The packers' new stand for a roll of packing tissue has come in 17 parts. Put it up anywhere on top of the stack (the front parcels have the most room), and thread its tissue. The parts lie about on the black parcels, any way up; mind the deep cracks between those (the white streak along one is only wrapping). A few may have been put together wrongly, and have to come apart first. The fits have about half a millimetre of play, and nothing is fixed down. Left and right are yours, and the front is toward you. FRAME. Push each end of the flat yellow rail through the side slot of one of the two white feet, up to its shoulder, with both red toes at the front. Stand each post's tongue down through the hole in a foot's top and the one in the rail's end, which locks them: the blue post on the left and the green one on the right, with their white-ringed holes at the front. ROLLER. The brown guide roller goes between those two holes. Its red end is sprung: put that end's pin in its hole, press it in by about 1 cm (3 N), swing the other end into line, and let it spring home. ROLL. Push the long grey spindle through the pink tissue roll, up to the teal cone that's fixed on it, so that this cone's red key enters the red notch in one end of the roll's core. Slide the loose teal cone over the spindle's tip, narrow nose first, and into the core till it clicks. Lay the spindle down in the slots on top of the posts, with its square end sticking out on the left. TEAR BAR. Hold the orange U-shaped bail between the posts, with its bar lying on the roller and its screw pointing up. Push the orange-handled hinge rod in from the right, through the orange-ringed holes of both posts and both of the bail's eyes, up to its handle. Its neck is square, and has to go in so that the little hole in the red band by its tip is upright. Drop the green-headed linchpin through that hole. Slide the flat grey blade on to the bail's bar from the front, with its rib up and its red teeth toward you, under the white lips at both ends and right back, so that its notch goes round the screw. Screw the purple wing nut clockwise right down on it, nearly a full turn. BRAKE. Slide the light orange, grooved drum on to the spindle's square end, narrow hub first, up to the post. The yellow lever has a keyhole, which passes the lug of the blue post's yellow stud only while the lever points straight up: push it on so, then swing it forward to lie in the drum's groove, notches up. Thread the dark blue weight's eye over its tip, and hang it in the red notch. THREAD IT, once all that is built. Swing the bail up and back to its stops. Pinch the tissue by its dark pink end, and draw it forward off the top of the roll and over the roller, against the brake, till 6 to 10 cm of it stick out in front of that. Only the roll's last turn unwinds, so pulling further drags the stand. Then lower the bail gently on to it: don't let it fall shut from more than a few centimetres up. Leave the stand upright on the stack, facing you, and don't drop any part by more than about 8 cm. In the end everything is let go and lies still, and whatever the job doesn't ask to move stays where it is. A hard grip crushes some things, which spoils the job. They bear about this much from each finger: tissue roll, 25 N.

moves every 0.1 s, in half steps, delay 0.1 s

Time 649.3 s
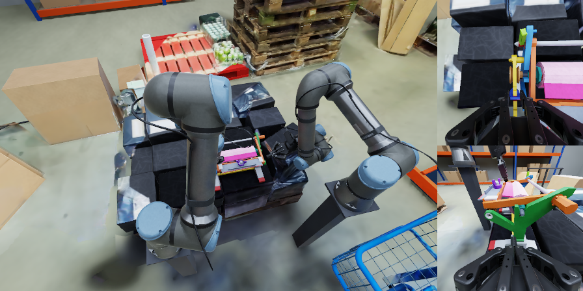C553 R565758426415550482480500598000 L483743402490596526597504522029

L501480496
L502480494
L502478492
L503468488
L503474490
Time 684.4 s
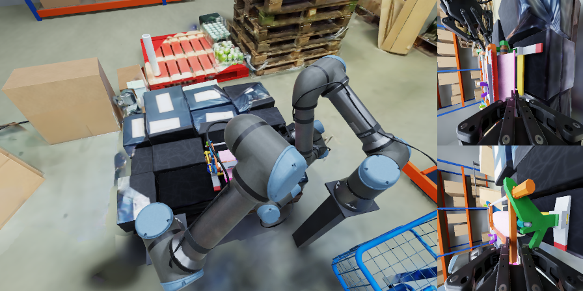C553 R551737419413547486547588507020 L527743385484557581512582445003

R498506499506498500500
R498506499506498500500
R498506499506498500500
R500504500
R500506500504498499500
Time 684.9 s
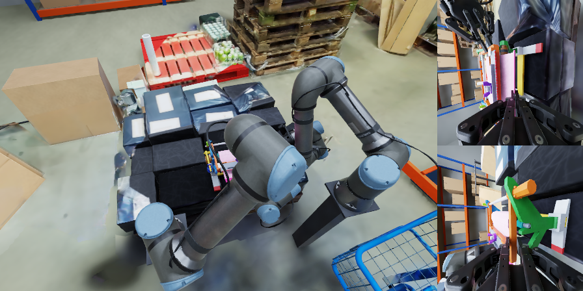C553 R551739419413548487547587512020 L527743385484557581512582445003

R500506500
R500504500504498499500
R498504499504498499500
R498504499506498500500
R500504500506498500500
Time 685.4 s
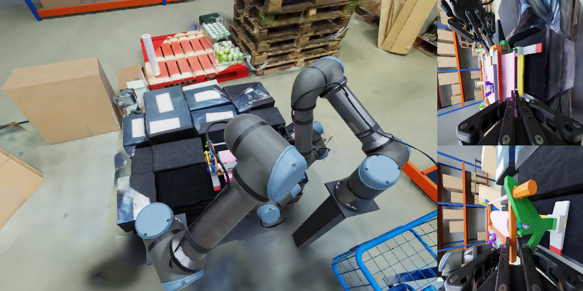C553 R551740419414549487547587516020 L527743385484557581512582445003

R500506500
R500506500504498499500
R500504500
hold
hold
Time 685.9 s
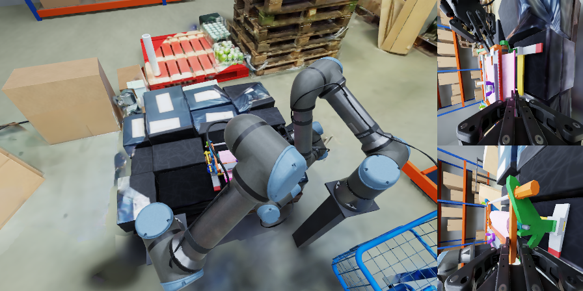C553 R551740419414550488547586519020 L527743385484557581512582445003

hold
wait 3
R501502498498502499506 L500500500498500499523
R501502498498502499506 L500500500498500499523
R501502498498500499506 L500500500500500500523
L499498502500500500510
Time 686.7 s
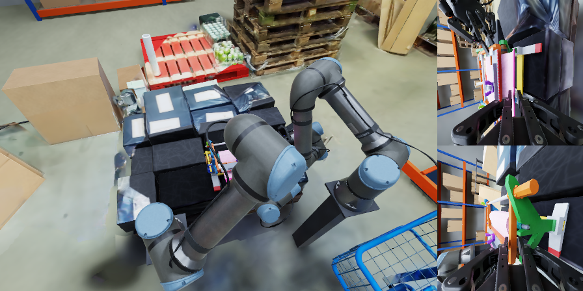C553 R551741419414550488547586518026 L527743385484557580512582444021

hold
hold
hold
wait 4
R510492503 L501494490
R519486506502500501500 L504488480
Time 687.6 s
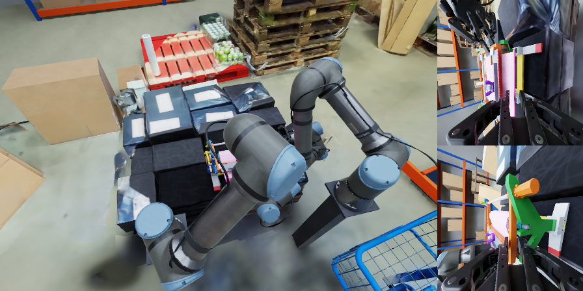C553 R551740419414550487547586519026 L527743385484557580512582444026

R520486504 L504488480
R520490502 L504490485
R520488502 L504490487
R524486503 L505488483
R522488502 L504488485
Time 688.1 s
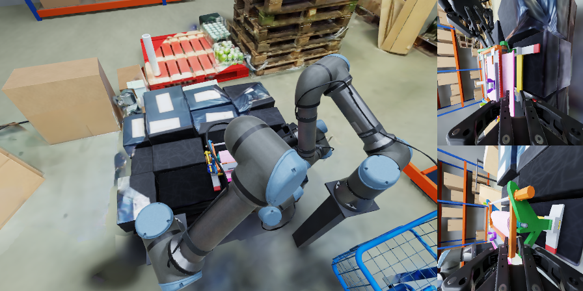C553 R556737420414549488547586519026 L528740381484558580512582444026

R521490500 L506490485
R520490502 L506490487
R515492500 L505492489
R514492502 L503494490
R513494499 L502494492
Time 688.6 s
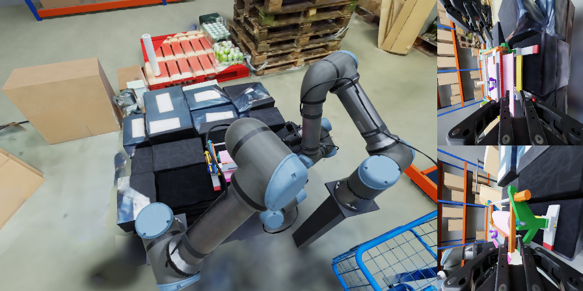C553 R560735421414549488547586519026 L529738378484558580512582444026

R515492500 L502494492
R513494499 L504494493
R511494499 L502494492
R510496501 L504494493
R508496500 L502496492
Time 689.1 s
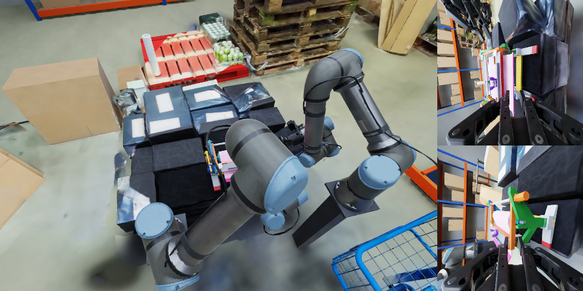C553 R562734421414549488547586519026 L529737377484557580512582444026

R508496500 L502498492
R507496498 L502498494
R507498498 L501498496
R506498500 L503496497
R506498500 L503496497
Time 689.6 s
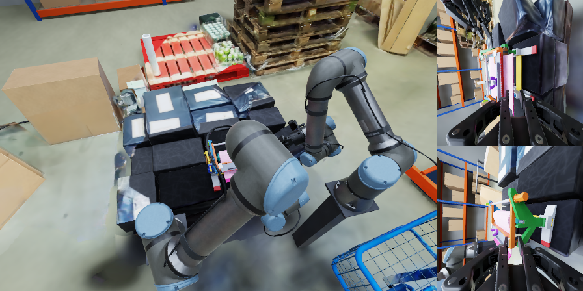C553 R564733421414549488547586519026 L529736376484557580512582444026

R506496500 L503496497
R507498498 L501498496
R506498500 L501498496
R506498500 L502498494
R506496500 L502498494
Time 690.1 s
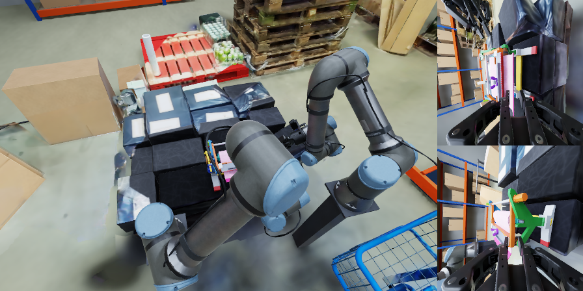C553 R565732421414549488547586519026 L529736375484557580512582444026

R507498498 L502496494
R504498499 L503496497
R504498499 L503496497
R504498499
R502500499
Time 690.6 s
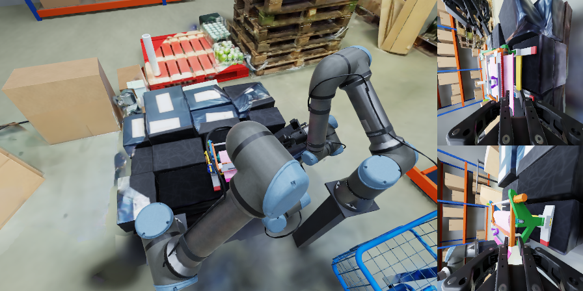C553 R566731422414549488547586519026 L529735374484557580512582444026

R501500498
hold
hold
hold
hold
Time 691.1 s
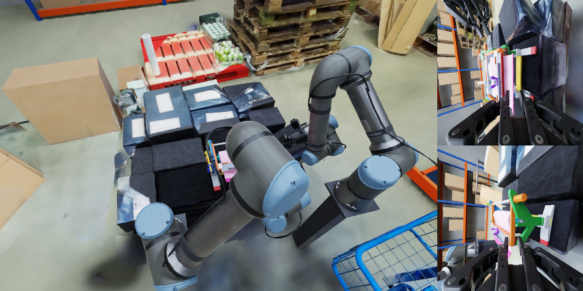C553 R566731421414549488547586519026 L530735374484557580512582444026

hold
hold
hold
hold
hold
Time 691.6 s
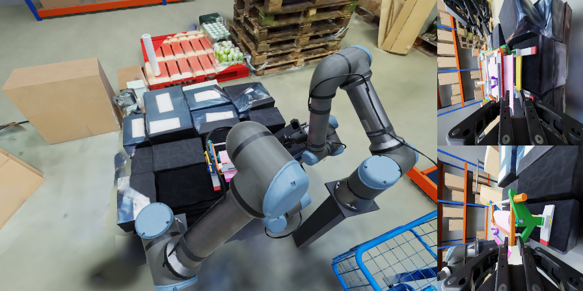C553 R566731421414550488547586519026 L530735374484557580512582444026

hold
hold
hold
hold
hold
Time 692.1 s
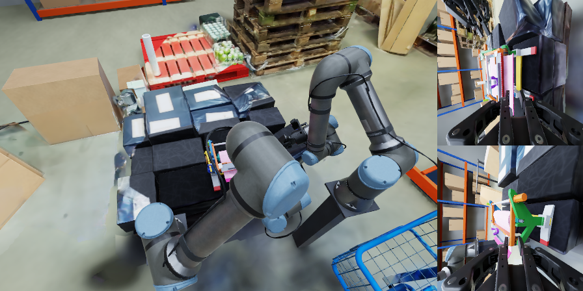C553 R566731421414550488547586519026 L530735374484557580512582444026

done
